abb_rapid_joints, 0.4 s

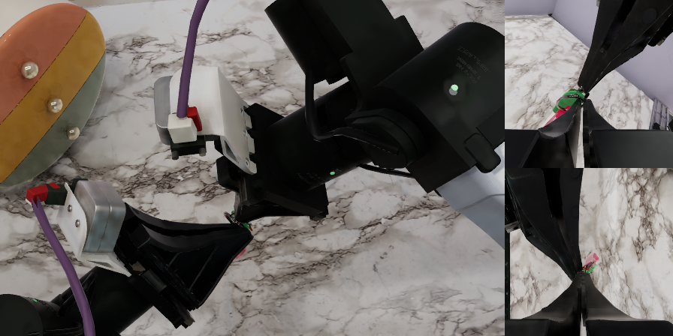R joints 33 111 121 -72 -41 -45, 309 2 263, -6 74 -66, 100 1 -9, 2. L joints -35 79 33 51 22 -31, 294 14 237, 55 -83 10, -75 -45 48, 5. Camera 142 0 754, 38 -2 -92, -10 -99 -2
T_ROB_R: MoveAbsJ [33.2,111.1,121.3,-71.8,-40.9,-44.7], vmax, fine, tool0;
T_ROB_R: g_MoveTo 1.7;
T_ROB_L: MoveAbsJ [-34.6,78.8,33.4,51.3,22.2,-30.6], vmax, fine, tool0;
T_ROB_L: g_MoveTo 4.7;

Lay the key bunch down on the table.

T_ROB_R: MoveAbsJ [32.5,110.0,118.3,-69.3,-43.2,-44.3], vmax, fine, tool0;
T_ROB_R: g_MoveTo 0.0;
T_ROB_L: MoveAbsJ [-33.3,79.2,34.1,51.0,28.6,-20.7], vmax, fine, tool0;
T_ROB_L: g_MoveTo 0.0;
